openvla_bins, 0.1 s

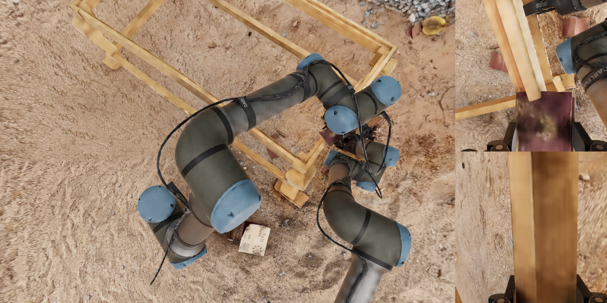R 441 -73 1518, -57 -31 76, 53 56 63, 53. L 347 -57 1137, -15 32 94, 59 79 -17, 56. Camera 1554, 0 -29 -96

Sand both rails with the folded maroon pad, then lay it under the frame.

128 128 128 128 128 128 36 131 124 129 126 126 129 44
